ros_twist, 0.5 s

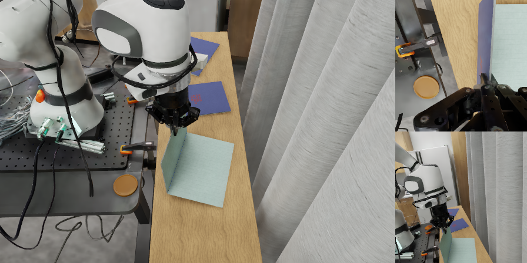R 296 -161 175, -1 0 -100, 96 -26 -1, 2. Camera 340 -615 748, 2 62 -79, 100 -3 0

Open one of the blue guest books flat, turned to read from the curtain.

twist: {linear: {x: 0.000, y: -0.060, z: -0.001}, angular: {x: 0.00, y: 0.00, z: 0.70}}
gripper: {position: 0.000}
